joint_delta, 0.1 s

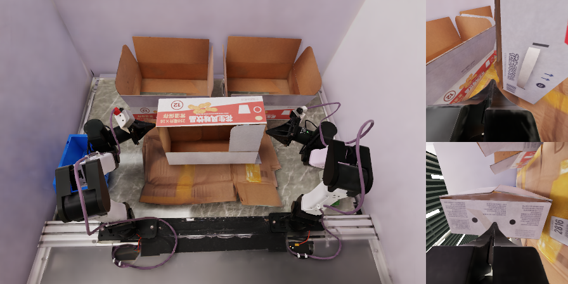R joints -16 92 24 71 -79 96, 287 -212 195, 46 89 1, -1 2 -100, 0. L joints 12 82 28 56 74 2, 326 216 191, 49 -87 2, -87 -49 -7, 0. Camera -191 45 943, 50 -6 -86, -5 -100 4

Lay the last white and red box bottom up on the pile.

L504573523537525163500
